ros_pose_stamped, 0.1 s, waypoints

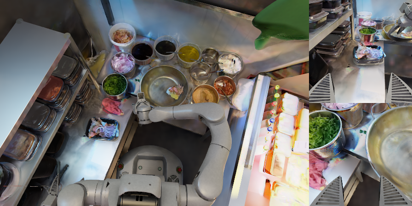R 509 74 130, 47 16 -87, 20 -98 -7, 79. L 39 386 278, 82 -7 -57, -9 -100 0, 119. Camera 53 -45 1407, 34 2 -94, 5 -100 0
right_pose: {position: {x: 0.5094, y: 0.0742, z: 0.1297}, orientation: {x: -0.963, y: -0.091, z: -0.248, w: 0.059}}
right_gripper: {position: 0.0790}
left_pose: {position: {x: 0.0388, y: 0.3859, z: 0.2778}, orientation: {x: 0.885, y: -0.041, z: 0.464, w: 0.019}}
left_gripper: {position: 0.1186}

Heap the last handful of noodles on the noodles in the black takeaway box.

right_pose: {position: {x: 0.5329, y: 0.0404, z: 0.1277}, orientation: {x: -0.969, y: -0.008, z: -0.243, w: 0.038}}
right_gripper: {position: 0.0795}
left_pose: {position: {x: 0.0386, y: 0.3861, z: 0.2775}, orientation: {x: 0.882, y: -0.038, z: 0.469, w: 0.021}}
